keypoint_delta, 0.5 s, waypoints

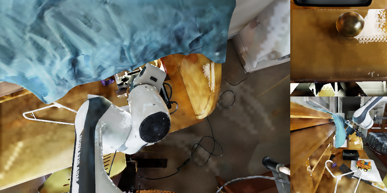R -43 587 158, -19 81 56, -95 -1 -31, 49. Camera 773, 0 99 10, 100 0 0

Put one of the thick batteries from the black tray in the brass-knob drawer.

R496500513461496492537496517
